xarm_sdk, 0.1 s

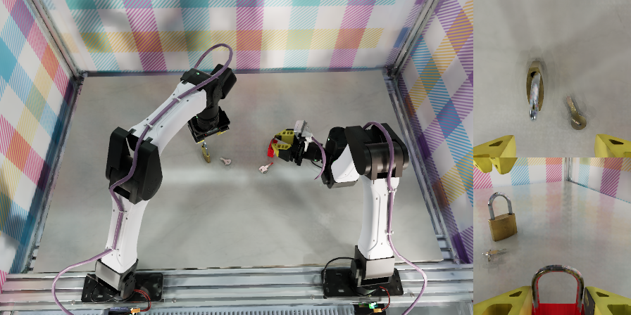R 405 -116 67, 37 93 -6, 93 -37 0, 29. L 395 87 124, 14 3 -99, 41 -91 3, 44. Camera -174 22 948, 51 -1 -86, -2 -100 0
right.set_servo_cartesian([405.1, -115.8, 67.1, 178.5, -86.7, 69.6])
right.set_gripper_position(268)
left.set_servo_cartesian([395.3, 86.5, 123.8, 178.3, -8.3, 24.8])
left.set_gripper_position(404)

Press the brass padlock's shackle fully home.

right.set_gripper_position(0)
left.set_servo_cartesian([387.2, 93.7, 118.4, 180.7, -7.1, 24.5])
left.set_gripper_position(409)
